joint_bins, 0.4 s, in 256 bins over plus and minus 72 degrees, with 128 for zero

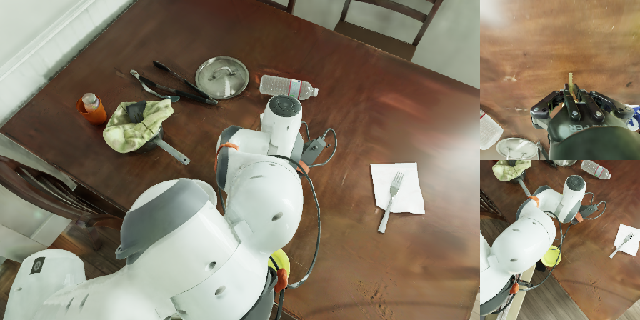R joints 93 -47 -134 -113 -48 139 -65, 399 442 49, -1 1 -100, -59 -81 0, 15. Camera 317 -4 1011, -1 45 -89, 100 1 -1

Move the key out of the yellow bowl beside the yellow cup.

127 123 128 130 122 128 131 1
